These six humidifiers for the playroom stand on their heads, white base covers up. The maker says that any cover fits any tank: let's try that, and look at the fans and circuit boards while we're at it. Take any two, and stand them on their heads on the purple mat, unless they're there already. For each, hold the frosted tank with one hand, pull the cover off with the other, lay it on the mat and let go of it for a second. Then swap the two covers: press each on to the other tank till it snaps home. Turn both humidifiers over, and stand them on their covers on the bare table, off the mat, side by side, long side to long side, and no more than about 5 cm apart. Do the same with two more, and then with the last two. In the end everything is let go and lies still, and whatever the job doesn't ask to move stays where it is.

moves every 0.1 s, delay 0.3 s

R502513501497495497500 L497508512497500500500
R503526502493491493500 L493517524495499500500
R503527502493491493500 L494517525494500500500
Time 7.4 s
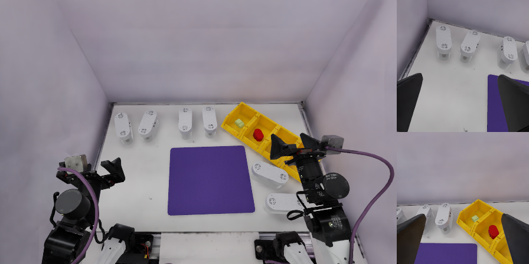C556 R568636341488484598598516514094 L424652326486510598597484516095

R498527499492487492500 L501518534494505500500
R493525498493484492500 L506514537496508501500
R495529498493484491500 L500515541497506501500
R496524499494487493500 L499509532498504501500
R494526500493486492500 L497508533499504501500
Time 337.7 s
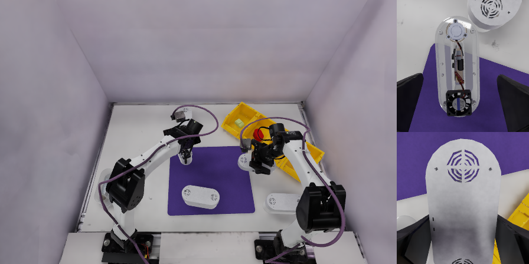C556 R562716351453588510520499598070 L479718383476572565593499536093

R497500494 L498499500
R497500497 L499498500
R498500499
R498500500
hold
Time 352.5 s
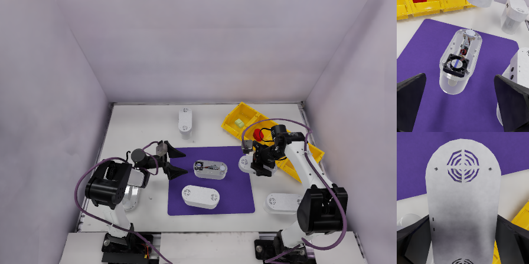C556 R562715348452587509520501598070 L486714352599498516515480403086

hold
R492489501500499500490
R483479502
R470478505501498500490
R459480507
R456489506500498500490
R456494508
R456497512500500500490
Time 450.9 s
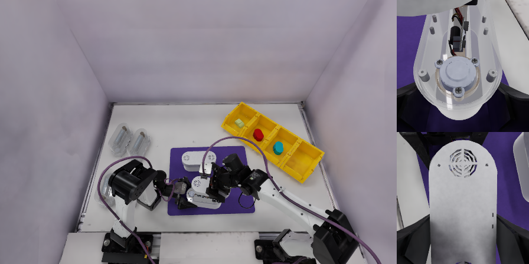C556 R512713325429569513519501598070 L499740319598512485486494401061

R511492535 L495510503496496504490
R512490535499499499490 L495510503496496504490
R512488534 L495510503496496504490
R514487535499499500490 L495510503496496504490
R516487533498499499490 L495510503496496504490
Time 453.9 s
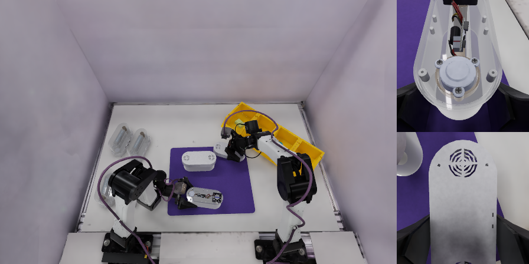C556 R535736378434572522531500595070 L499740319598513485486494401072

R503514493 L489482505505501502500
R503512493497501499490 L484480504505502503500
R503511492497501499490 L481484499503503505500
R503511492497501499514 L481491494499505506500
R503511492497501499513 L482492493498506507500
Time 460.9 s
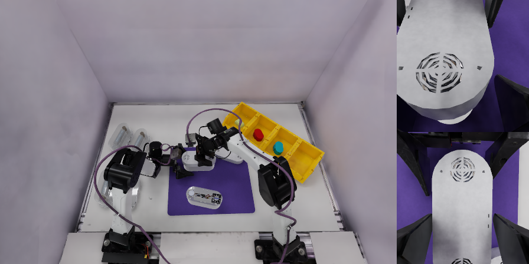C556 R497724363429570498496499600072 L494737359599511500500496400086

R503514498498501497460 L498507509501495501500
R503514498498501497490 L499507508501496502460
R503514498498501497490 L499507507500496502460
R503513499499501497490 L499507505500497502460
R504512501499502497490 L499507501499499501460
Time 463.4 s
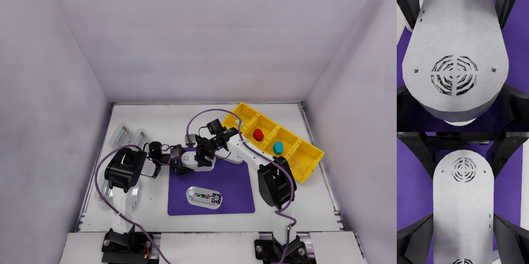C556 R496724362428570496495500600070 L494737361599510503503499400065

R502473500 L494525499489493506490
R502473500 L493525499489493506490
R503473500 L494525499489493506490
R502473500 L494525499489493506490
R502475500500502503490 L494525499489493506490
R502478500500501503490 L493525499489493506490
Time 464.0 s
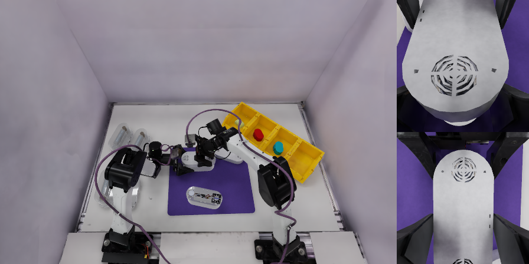C556 R496724362429570496495500600070 L494737361599510503503500400065

R502486499 L493525499489493506490
R500493499 L493525499489493506490
R499499499 L493525499489493506490
R498503499 L493525499489493506490
R499503499 L493525499489493506490
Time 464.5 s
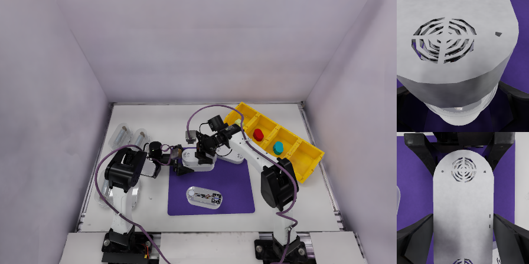C556 R497717363428570498497500600070 L494737361599510503503500400065

R499503500 L493525499489493506490
R499504500 L493525499489493506490
R500504500 L493525499489493506490
R500504501 L493525499489493506490
R500504501 L493525499489493506490
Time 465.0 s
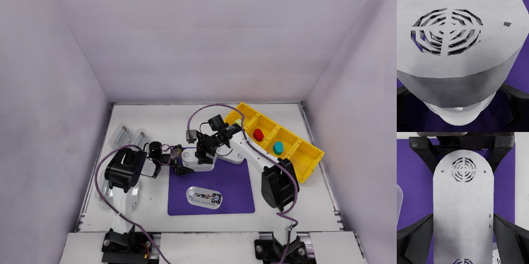C556 R497716362427569497497501600070 L494737361599510503503500400065

R500504501 L493525499489493506490
R500504501 L493525499489493506490
R500504500 L493525499489493506490
R500504500 L493525499489493506490
R500504500 L493525499489493506490
R501504499 L493525499489493506490
R501504499 L493525499489493506490
R501504499 L493525499489493506490
R501504499 L493525499489493506490
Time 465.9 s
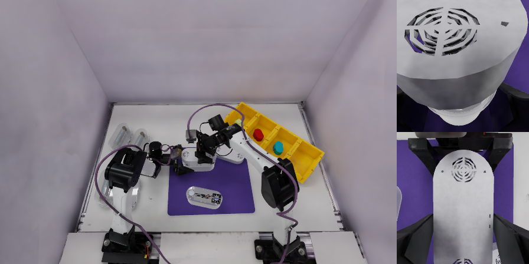C556 R497716363427568498497500600070 L494737361599510503503500400065

R500503499 L493525499489493506490
R500503499 L493525499489493506490
L493525499489493506490
L493525499489493506490
R510492500 L493525499489493506490
R520483501 L493525499489493506490
R531476494 L493525499489493506490
R538468486 L493525499489493506490
R537461479 L493525499489493506490
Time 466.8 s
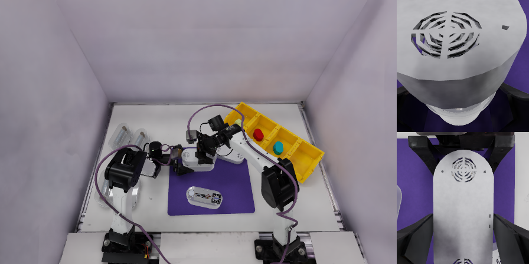C556 R498717362427569497496500600070 L494737361599510503503500400065

R534460467 L493525499489493506490
R531465461 L493525499489493506490
R531475457500498500490 L493525499489493506490
R522483468 L493525499489493506490
R522484470 L493525499489493506490
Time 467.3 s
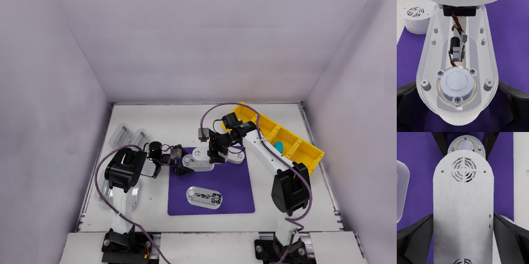C556 R511709359428569499498500600070 L494737361599510503503500400065

R524483469 L493525499489493506490
R530484462 L493525499489493506490
R523483469 L493525499489493506490
R521473481499499500490 L493525499489493506490
R521469491 L493525499489493506490
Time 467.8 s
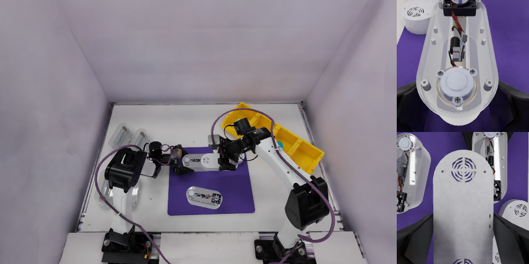C556 R520705349428570498498500600070 L494737361599510503503500400065

R517491495497500500490 L493525499489493506490
R511511498 L493525499489493506490
R503535494496499500490 L493525499489493506490
R500544494497498499490 L493525499489493506490
R498542501 L493525499489493506490
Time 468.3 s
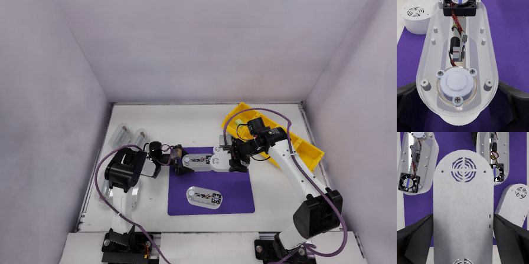C556 R529699345428570500499499600070 L494737361599510503503500400065

R497542504 L493525499489493506490
R496530505 L493525499489493506490
R496532505 L493525499489493506490
R496534506 L493525499489493506490
R497538504 L493525499489493506490
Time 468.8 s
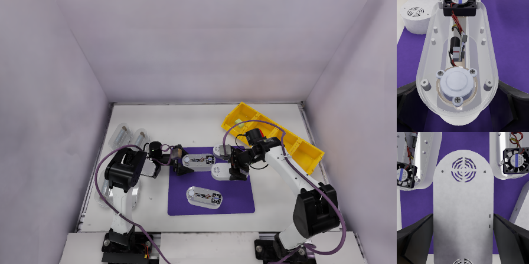C556 R530715342429571496498503600070 L494737361599510503503500400065

R497538503 L493525499489493506490
R497534504 L493525499489493506490
R497525505 L497512500494496503490
R497520504 L501500500499499501490
R497515503
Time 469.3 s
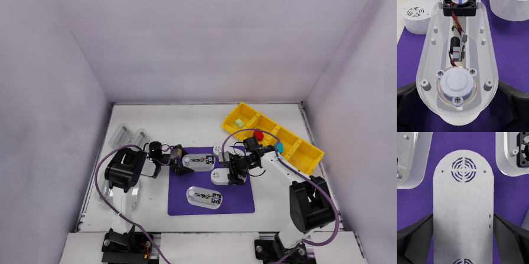C556 R530729342429571496498503600070 L494737361599510503503500400065

R497513502
R498511500 L499502501498498501523
R498510499 L499502501498498501523
R499509498 L499502501498498501522
R499508497 L499500502
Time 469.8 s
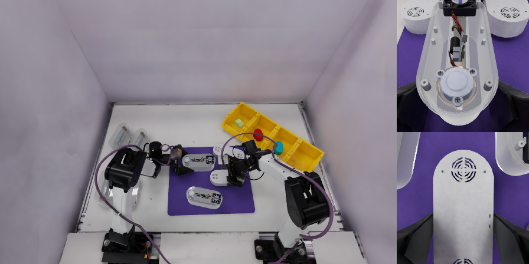C556 R530735344429570498498500600070 L494737361599510503503500400065

R499506496 L492493503500498503500
R499505496 L484486503501498505500
R499504497498500499514 L479478503502499507500
R499504496498500499513 L474470505504499507500
R499504496498500499513 L474469505505500507500
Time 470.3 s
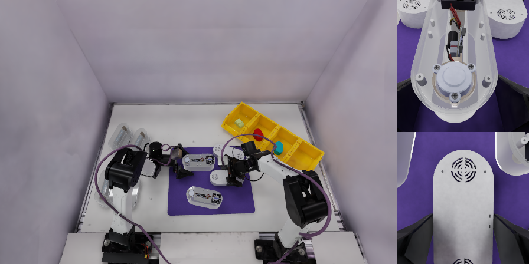C556 R530737344428570499498499600070 L493739360599513502503494400085

R500504496 L475471505504501508500
R500496496 L474471502503502508500
R500489497 L472470501503502509500
R500473497 L477470497501498503500
R500458499499501499500 L484472494500494497500
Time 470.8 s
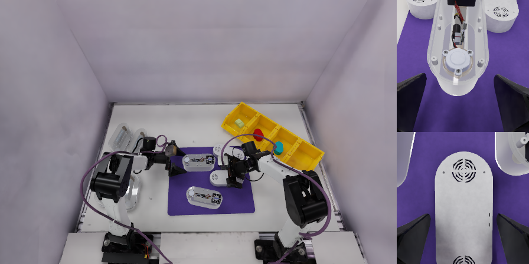C556 R530737344428570499498499600082 L483732361597523504505495400085

R499454502 L491477493500493494500
R502455517501505496500 L495478496500492491500
R506464528500510493500 L497474504502492490500
R508473531498511491500 L497472507503493489500
R511487536497513489508 L498468508505493489500
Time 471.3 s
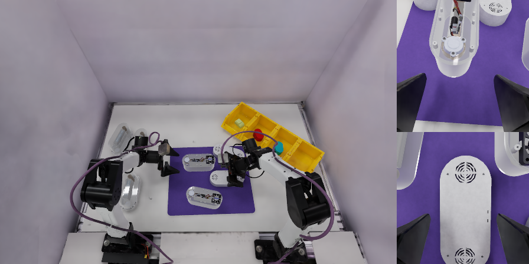C556 R530731344429570497498502600083 L477728358596526508511491401085

R515499537495514487508 L498466507505493488500
R516502538495515487506 L498466505505494489500
R517502541496515487500 L497465505506494489500
R518500540498515488500 L497464506507494489500
R517499538499514489500 L497466504507494490500
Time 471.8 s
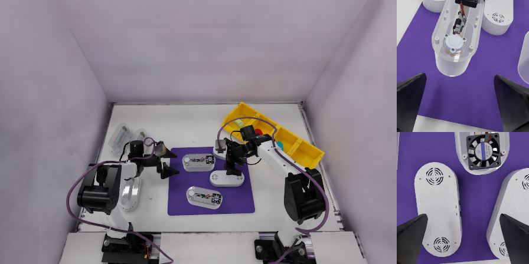C556 R530724357435576504507501600090 L475727357596519518521484404085

R517499531499513490500 L497469504507495492500
R515502524499511491500 L497470505506494492500
R513503518499510492500 L496473505506493493500
R512503515499509493500 L496475505505493493500
R510502514500508494500 L496477506505494494500
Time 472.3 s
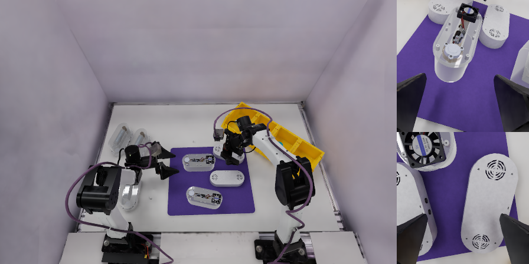C556 R532727370444582509520502598090 L475722356596510525527480406085

R509500514501507495500 L496478506506494495500
R508499514502507496500 L495481505505494495500
R507498515502507496500 L495484504504494495500
R507498517503506496500 L495484505504494495500
R506496517503505497500 L496486506504495496500
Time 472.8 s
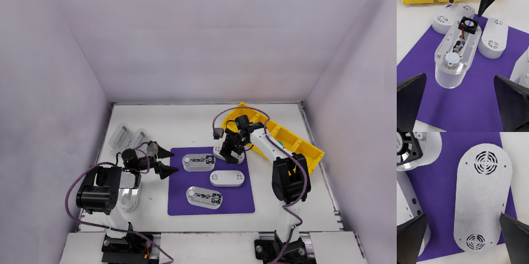C556 R535732372450586510527505596090 L474717356595504531531478407085

R505494515504504497500 L497488506504496497500
R505491514504504498500 L497490505504497498500
R505490513504504498500 L497491505504497499500
R504490513504504498500 L497493505504497499500
R504490513505503498500 L497493505504497499500
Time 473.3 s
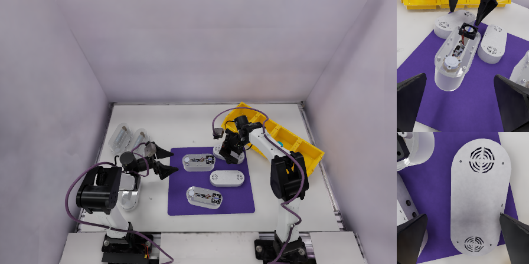C556 R535734373452587510529505596090 L474715356594501533533477408085

R504491511504503499500 L497493504503498499500
R503495506502502499500 L498495503
R503496503 L499497501
R502497502 L500498501
hold
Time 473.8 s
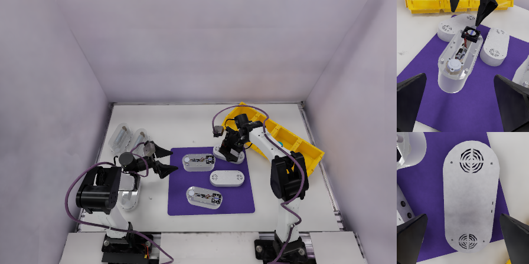C556 R536732375454588513531502595090 L473714357594499535534479408085

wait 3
R497506502
R496512505500501500500
R496518505
R496522504
R496522502
R497522499
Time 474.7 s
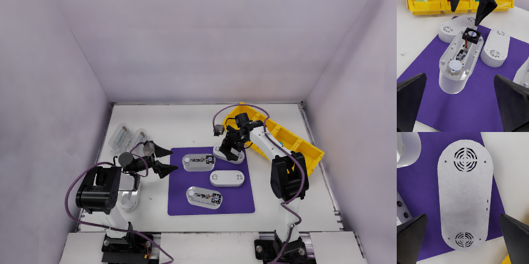C556 R536732377454588515533501594090 L473713357593499536535479408085

R498524495
R499525493
R499524492497500499500
R499523493497500499495
R499523493497500499495
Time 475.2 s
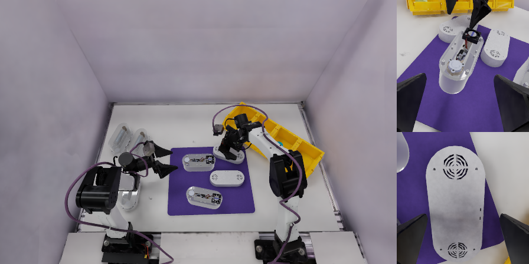C556 R535735380454587518534499594090 L473713357593499536535479408085

R498521493497499499495
R499519492497499499500
R499516492
R499514492
R499514492
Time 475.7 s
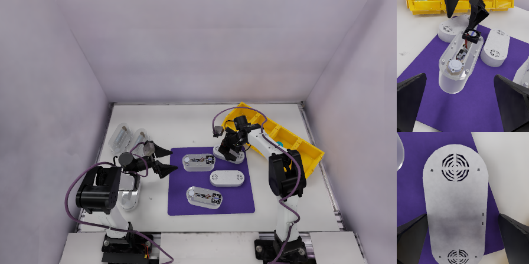C556 R535739380454587518534499594085 L473713357593499536535479409085

R499514492
R499512493
R499509495
R499504498
hold
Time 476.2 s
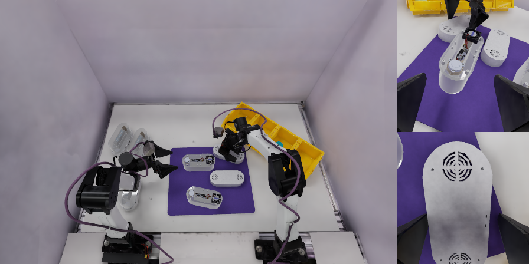C556 R536741379454587517534500594085 L473713357593499536535479409085

hold
hold
R499499500500500500460
R499499500500500500460
R499499500500500500460
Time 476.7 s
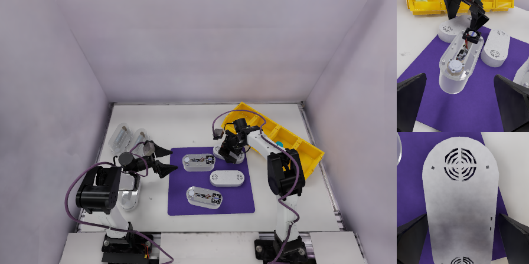C556 R536743378454588515534501594085 L473713357593499536535479408085

R499499500500500500460
R499499500500500500460
R499499500500500501460
hold
hold
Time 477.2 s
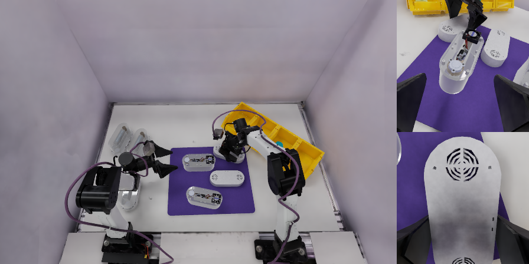C556 R536743378455588516534501594070 L473713357593499536535479408085

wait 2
R499486500
R500472500500499500490
R500450499500496500490
R499429501501493501490
R498414501502491501490
R499410496502489501490
R499413483499488501490
R498420472497488501490
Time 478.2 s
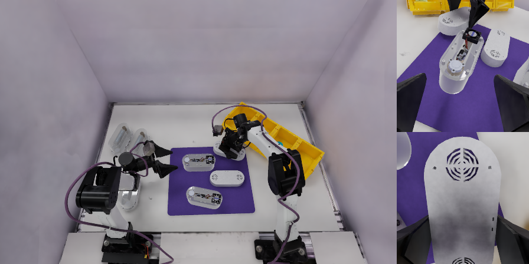C556 R536733379455588514532501595070 L473713357593499536535479408085

R494446456494489500490
R489470445492489499490
R486487441492490499490
R479488447497491500490
R474487457502492502490
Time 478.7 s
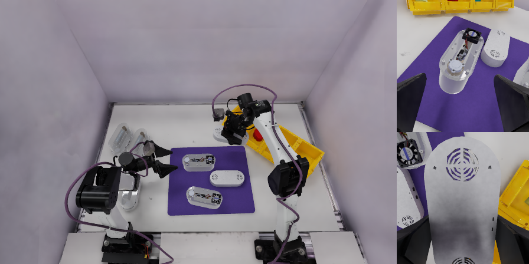C556 R533705377453587512521498598070 L473713357593499536535479408085

R470489466504493503490
R463494482505494503490
R459498495504495503490
R457500504504496503490
R457504511503496502490
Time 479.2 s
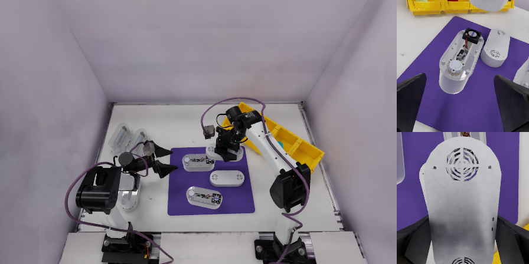C556 R525707359454589500509505599070 L473713357593499536535479408085

R458505517503497502490
R463503518503497501490
R470500515503498501490
R480500511
R489503505501499500490
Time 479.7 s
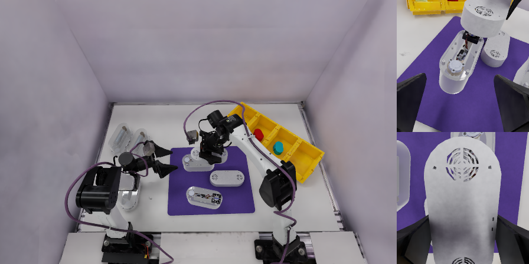C556 R508711359452588497500503600070 L473713357593499536535479408085

R494504503
R494503505
R493503505
R492502506502499501490
R492502506
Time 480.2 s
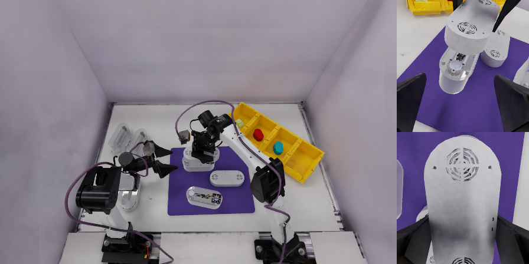C556 R502715362452588496498503600070 L473713357593499536535479408085

R493503505
R493501506503499501490
R494497505503499501490
R495495504503499501490
R497496504
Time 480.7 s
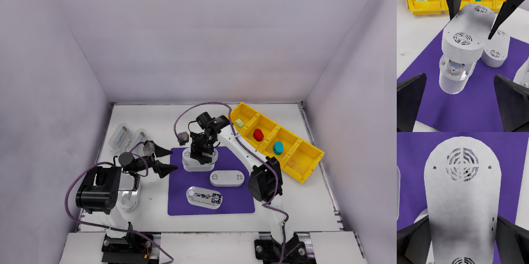C556 R500718362453588495497504600070 L473713357593499536535479408085

R497495504
R497495504
R497495504
R498495504
R499497503
R500498502
